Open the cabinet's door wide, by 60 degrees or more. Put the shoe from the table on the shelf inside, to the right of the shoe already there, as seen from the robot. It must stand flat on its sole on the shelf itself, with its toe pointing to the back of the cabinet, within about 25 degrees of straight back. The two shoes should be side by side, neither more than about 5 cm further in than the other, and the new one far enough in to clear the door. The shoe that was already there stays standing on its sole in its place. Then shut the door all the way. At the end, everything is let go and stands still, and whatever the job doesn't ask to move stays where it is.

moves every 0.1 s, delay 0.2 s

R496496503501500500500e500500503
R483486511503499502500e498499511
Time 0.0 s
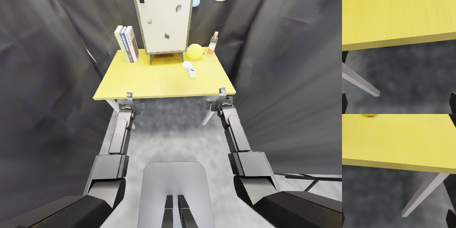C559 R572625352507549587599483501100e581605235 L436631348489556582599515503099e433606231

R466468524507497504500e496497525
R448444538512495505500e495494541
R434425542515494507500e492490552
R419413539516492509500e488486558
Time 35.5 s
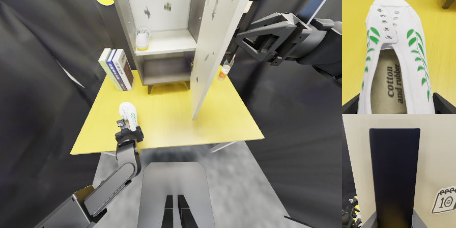C559 R540526317403499526526500597028e644536256 L450615303474552581595501530065e412597215

L519439521505516499490
L519437522506515499490
L519436522506515499490
L520437521506516499490
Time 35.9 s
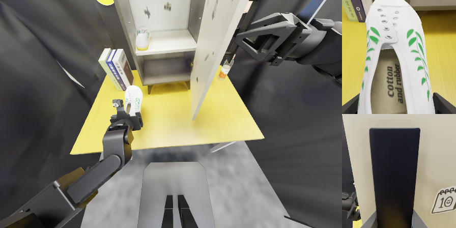C559 R540526317403499526526500597028e644536256 L458593312493550586600500508065e405592230

L518438520505516499490
L516438521505515499490
L515435522507513499490
L518443529506510499490
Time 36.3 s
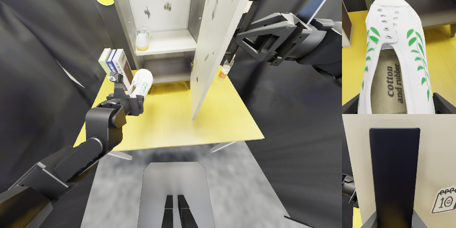C559 R540526317403499526526500597028e644536256 L467573319515550585599498484065e402584248

L521451535505508499490
L520470539503503499490
L517486540501498499490e519487538
L516496537e518487533
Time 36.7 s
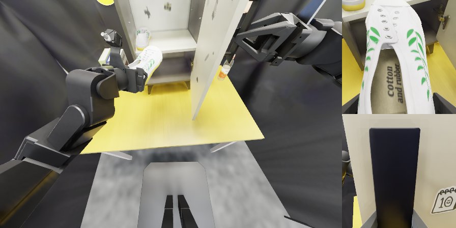C559 R540526317403499526526500597028e644536256 L475555330526544586596499471065e404576265

L511497524
L512498525500497500490
L515500530500496500490
L519497535500497499490
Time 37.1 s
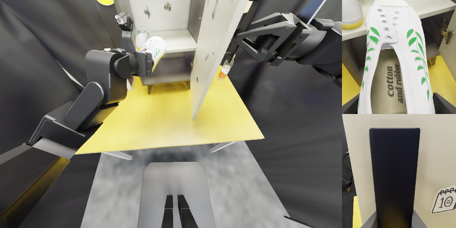C559 R540526317403499526526500597028e644536256 L479555341523545586597500474065e410573276

L512497526e513488520
L508498522500497500490e509487517
L509498520
L508498519500498501490
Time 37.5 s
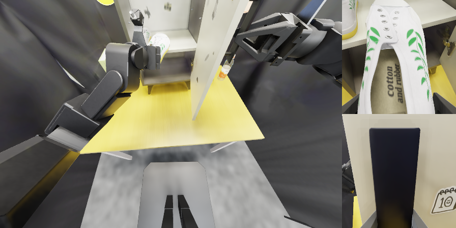C559 R540526317403499526526500597028e644536256 L485555351521545587597499477065e416572282

L508497516
L507495514501498500490
L506495512
L506495511
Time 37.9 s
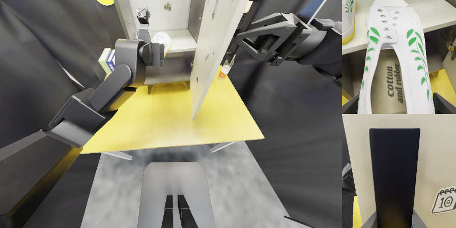C559 R540526317403499526526500597028e644536256 L486555356518546587598500480065e419570286

L505494510e504490510
L505495510500499500490e504489510
L506495510
L504496508
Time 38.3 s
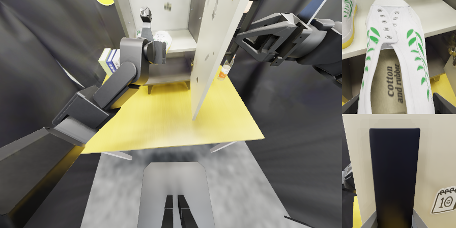C559 R540526317403499526526500597028e644536256 L488555359517545588598500480065e421569287

L503495505
L503494503
L503495503
L503495503
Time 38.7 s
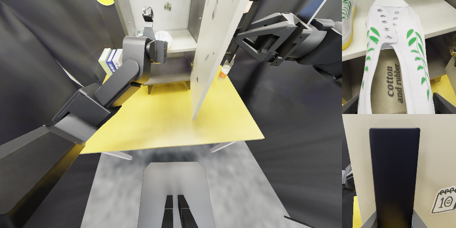C559 R540526317403499526526500597028e644536256 L488555360516545588598501481065e421568289

L503495502
L502496501
L501498501
hold
hold
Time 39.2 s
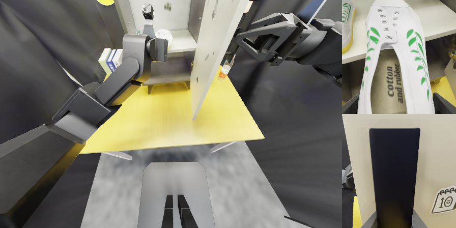C559 R540526317403499526526500597028e644536256 L489554361517545588598500481065e422567289

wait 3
L503501515500498500490
L505503529500496500490
L506504537499495500490
L501504524499497500490
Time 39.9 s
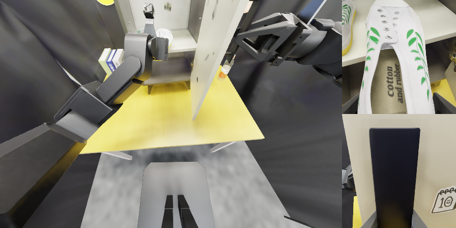C559 R540526317403499526526500597028e644536256 L490554366515544589599500483065e424567291

L499504525499496500490
L499503532500495500490
L503502539500495499490
L500502525499496499490
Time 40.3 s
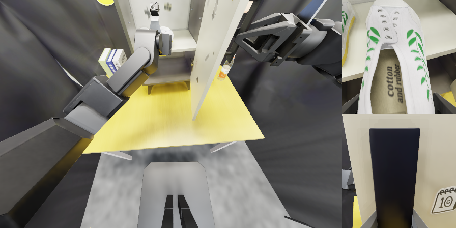C559 R540526317403499526526500597028e644536256 L492555378511544589599500487065e430565295

L497505524498495500490
L499505531500495500490
L504502538499495500490
L501502524499497500490
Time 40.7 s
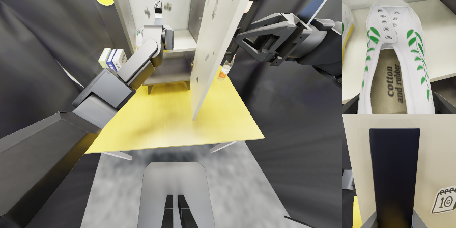C559 R540526317403499526526500597028e644536256 L494556389507544590600500492065e437562299

L497505521499497500490
L497508522499497500490
L498508523498496500490
L500505518499497500490
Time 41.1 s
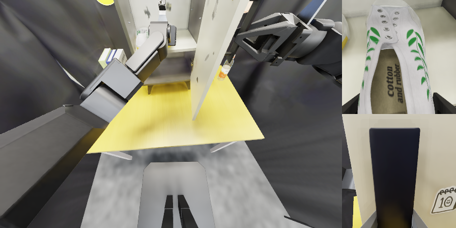C559 R540526317403499526526500597028e644536256 L495558399504544590600500495065e444558303

L499503514
L498505509499498499490
L497506506
L498507504498499500490
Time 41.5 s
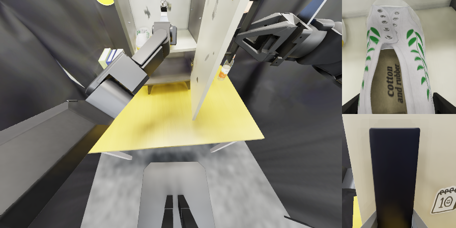C559 R540526317403499526526500597028e644536256 L496560404502545589600500498065e448556305

L498508503
L498506504
L499505503
L500504502
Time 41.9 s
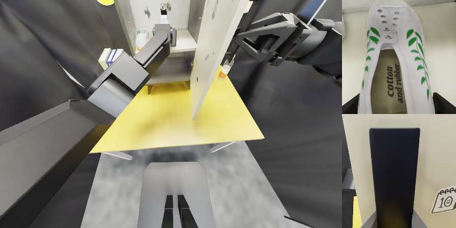C559 R540526317403499526526500597028e644536256 L495563406501546589600501499065e450555305

L500502501
hold
hold
hold
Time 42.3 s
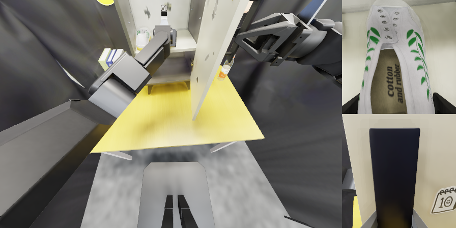C559 R540526317403499526526500597028e644536256 L496563406501546589600501499065e450555305

L499501500499500499536
L499501500499500499536
L499501500499500500530
L500505499499500500510
L500506499
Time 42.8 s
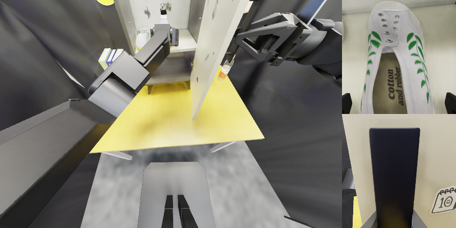C559 R540526317403499526526500597028e644536256 L495562407501546589600500499098e450555305

L500506499
L500506499
L499498485
L499493471
L503484467503503501500
L496488478503502501500
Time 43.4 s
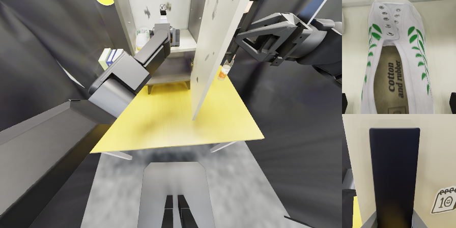C559 R540526317403499526526500597028e644536256 L497562401502549587600498499099e449556304

L494489482503500502500
L496492481
L499494482
L496495485
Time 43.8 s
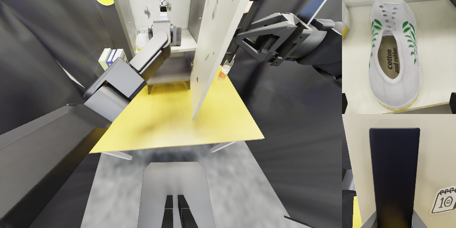C559 R540526317403499526526500597028e644536256 L497558393502549587600498498099e445559303

L495497488
L494498490
L495498491
L495499491
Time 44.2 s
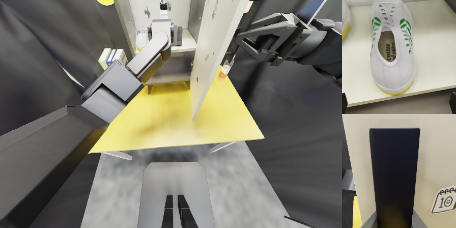C559 R540526317403499526526500597028e644536256 L497555389503548588600498498099e443559302

L495499491
L495499491
L495500494
L495501497
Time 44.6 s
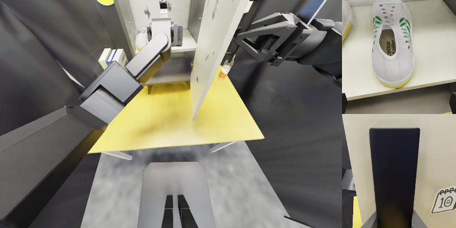C559 R540526317403499526526500597028e644536256 L497554386503548588600498498099e442559302

L494503498
L494503498
L496503499
hold
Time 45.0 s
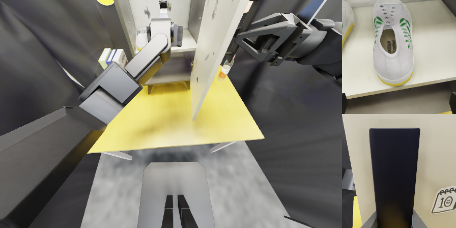C559 R540526317403499526526500597028e644536256 L496555385502548588600499498099e441560301

hold
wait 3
L491502487500501500500
L484503474499502500500
L480503468
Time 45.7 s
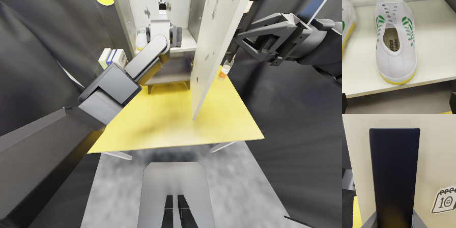C559 R540526317403499526526500597028e644536256 L495555384502548588600500498099e438561300

L491499480
L495497479501504499500
L489499473500504499500
L481502468499503500500
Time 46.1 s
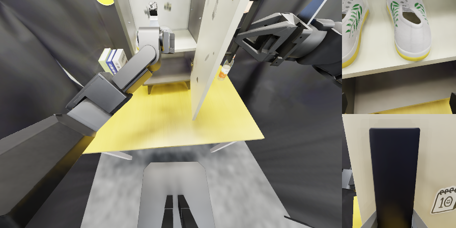C559 R540526317403499526526500597028e644536256 L489556374504548587600500496099e429564295

L488501480
R485500501500504500490 L491498482
R471500502500507500490 L485501477501502499500
R463499500501506500490 L477506471500503499500e467501479
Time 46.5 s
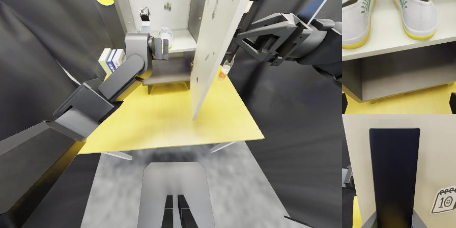C559 R539526317404500529529500596028e643537257 L483557364506549587600500494099e420565290

R473497499 L484504482e476496487
R472497501501502501490 L485500485
R466499507500506500490 L482504482501502500500
R458499506501505500490 L475510477500503499500
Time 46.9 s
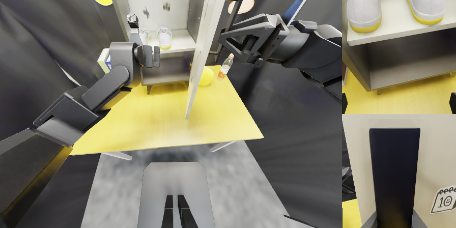C559 R529524320408500538538500592028e637540264 L474557358507549587600500492099e409564284

R473499503 L479507486
R474499506500503500490 L480503489501501499500
R467499510500506500490 L477503488503502499500
R460499512500506500490 L467511483
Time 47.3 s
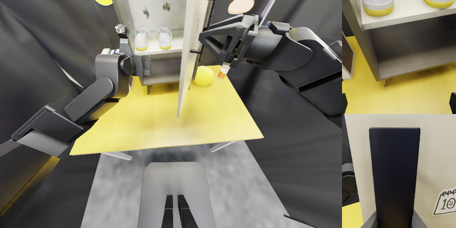C559 R518524322411500546546500589029e629545274 L466560351510548587599500489099e400565274

R474499508 L477508489
R474499511500503500490 L481503490501501499500
R469498515501506500490 L477504488502502498500
R462499518500507500490 L465512483500500499500
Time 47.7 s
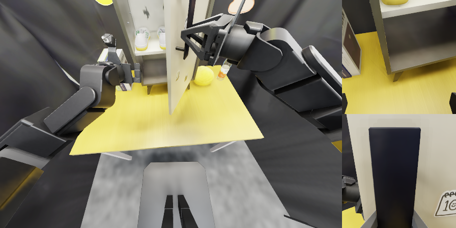C559 R508524325415499553553500585028e619550285 L457563346512546588599500487099e392565263

R475499514499504499490 L476506491
R474499517499503499490 L479503491501500500500
R471499522500506499490 L477504489503502499500
R464499526500508500490 L466513483
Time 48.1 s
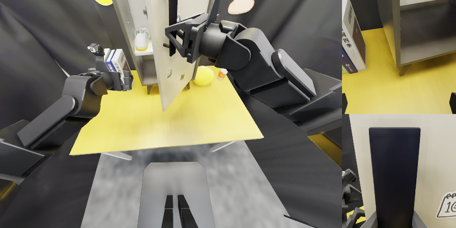C559 R499524329420500560560501580028e606552294 L447567341513544589599499486099e384562250

R476500520500505499490 L475507490
R477500521500505499490 L479503492501500499500
R474499525500507499490 L476504489503502498500
R467500531500509499490 L463514483
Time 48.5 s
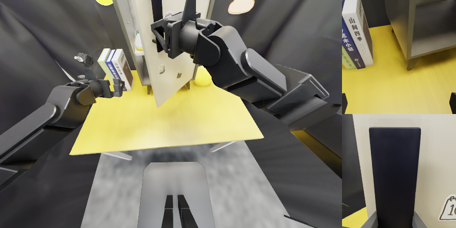C559 R490524335425499566566500575028e595552301 L438570336515542589599498484099e377556238

R479500524499506499490 L474507492
R480500525499506499490 L488501500
R476498529500508500490 L497498504
R471500535500510499490 L498498504
